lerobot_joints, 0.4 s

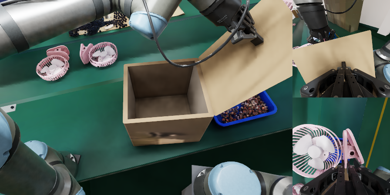R joints -96 -80 -91 -100 91 54, 394 -478 381, 0 0 -100, -87 -49 0, 9. L joints -127 -99 -90 -48 47 50, 327 -334 417, -11 -80 -59, -98 17 -5, 0. Camera -80 -115 761, 51 12 -85, 13 -99 -7
{"right_j1.pos": -96.5, "right_j2.pos": -79.9, "right_j3.pos": -90.8, "right_j4.pos": -99.6, "right_j5.pos": 91.5, "right_j6.pos": 53.9, "right_grip.pos": 11, "left_j1.pos": -126.8, "left_j2.pos": -98.9, "left_j3.pos": -90.2, "left_j4.pos": -47.6, "left_j5.pos": 46.8, "left_j6.pos": 50.2, "left_grip.pos": 0}

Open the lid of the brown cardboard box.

{"right_j1.pos": -96.5, "right_j2.pos": -79.8, "right_j3.pos": -90.3, "right_j4.pos": -99.8, "right_j5.pos": 91.4, "right_j6.pos": 54.3, "right_grip.pos": 0, "left_j1.pos": -127.2, "left_j2.pos": -99.9, "left_j3.pos": -89.8, "left_j4.pos": -46.5, "left_j5.pos": 47.1, "left_j6.pos": 49.6, "left_grip.pos": 0}
